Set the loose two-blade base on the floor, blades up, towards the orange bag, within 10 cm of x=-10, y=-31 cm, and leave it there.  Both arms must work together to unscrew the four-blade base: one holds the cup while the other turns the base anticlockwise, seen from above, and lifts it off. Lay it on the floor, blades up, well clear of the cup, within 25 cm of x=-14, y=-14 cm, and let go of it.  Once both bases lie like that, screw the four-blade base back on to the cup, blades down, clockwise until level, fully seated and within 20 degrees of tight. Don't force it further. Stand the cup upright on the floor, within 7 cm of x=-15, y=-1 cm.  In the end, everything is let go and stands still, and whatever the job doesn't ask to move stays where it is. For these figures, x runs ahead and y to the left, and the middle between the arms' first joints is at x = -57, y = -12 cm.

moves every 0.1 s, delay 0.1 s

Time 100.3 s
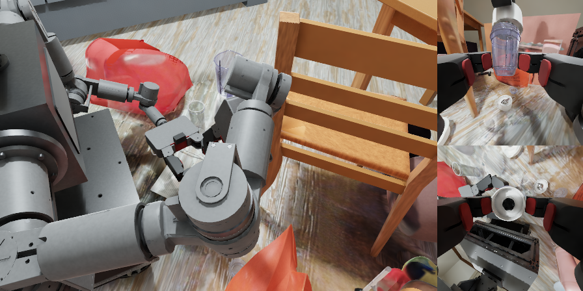C549 R500699398475592530539538416059e505600299 L491722406557494418418503442039e368695488

R500500500499501501490 L501498500
L501498499
R500500500500502500490 L500498499
hold
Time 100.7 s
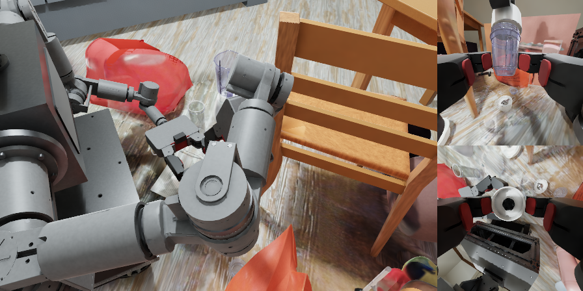C549 R500698398475592530538538416059e505600300 L491721406557494418418503442039e367696488

hold
hold
hold
hold
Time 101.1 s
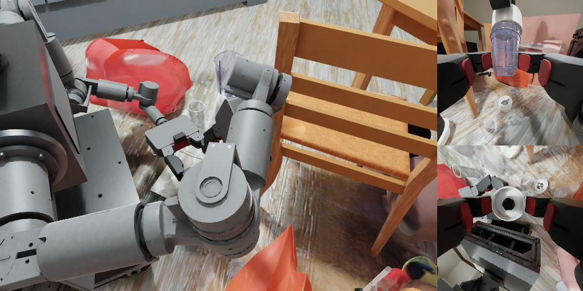C549 R500698398475592530537538415059e505600299 L491721406557494418418503442039e367696487

hold
L500500499
L499500498
L499500498
L499500498
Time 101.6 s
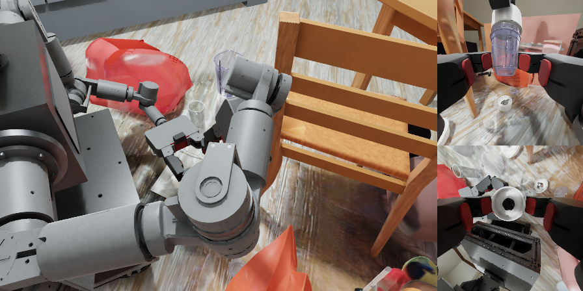C549 R500698398475592530537538415059e505600299 L491721406557494418418503442039e367696487

L499500498
L499500498
L499500498
hold
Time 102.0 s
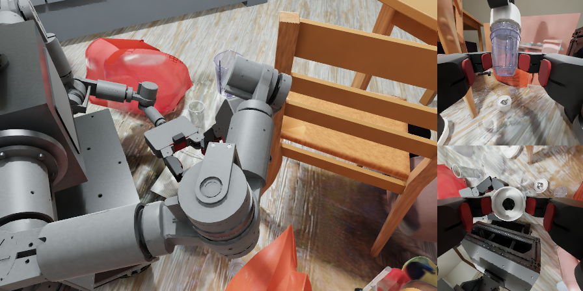C549 R500698398475592530537538415059e505600299 L490721405557494418418503442039e366696487

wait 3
L501499500
L501498499
L500497499
L501497499
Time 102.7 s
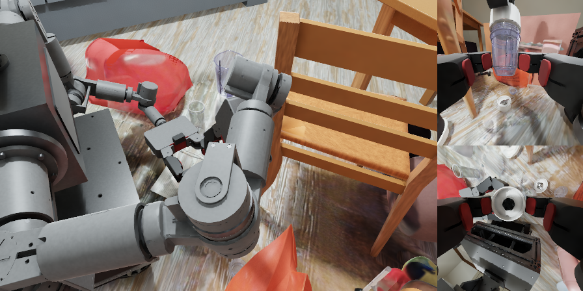C549 R500698398475592530537538415059e505600299 L491720405557494418418503442039e366696487

L501498499
hold
L500499500
L500498499
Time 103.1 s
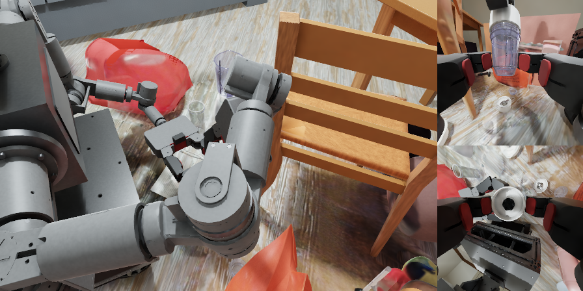C549 R500698398475592530537538415059e505600299 L491720404557494418418503442039e366696487

L501497499
L501497499
L501498499
L500498500
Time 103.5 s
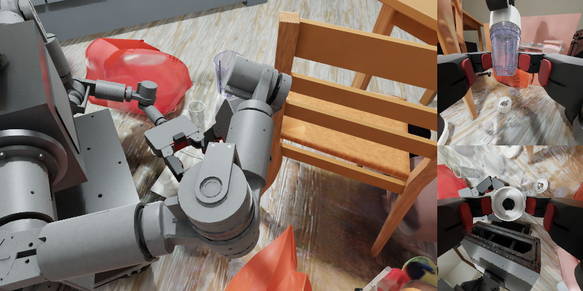C549 R500698398475592531537538415059e505600299 L491719404558494418418503442039e365696487

L500498500
L501498499
L501498499
L501498499
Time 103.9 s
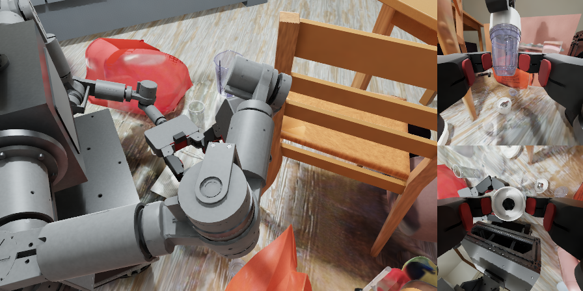C549 R500698398475592531537538415059e505600299 L492718404558494418418503442039e365696487

L500498499
L500498500
L500498500
L501498499
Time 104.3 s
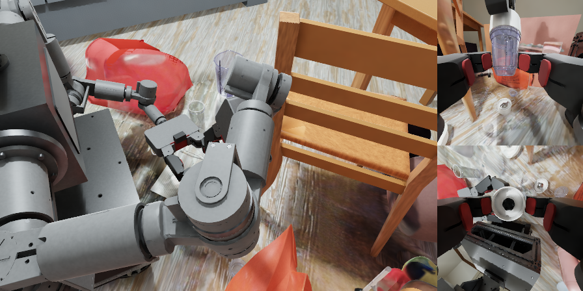C549 R500698398475592531537538415059e505600299 L492717404558494419419503442039e365696486

L501498499
L500498499
L500498500
L501498500
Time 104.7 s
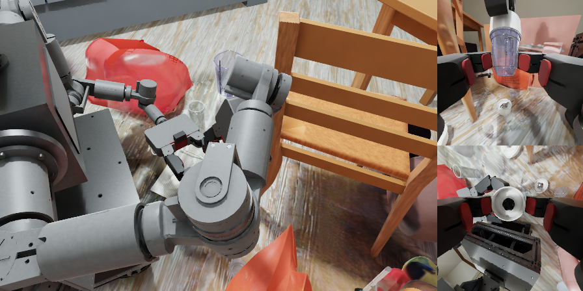C549 R500698398475592531537538415059e505600299 L492716403558494419419502442039e365696486

hold
hold
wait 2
R500501500499504502490
R500501500498508503490
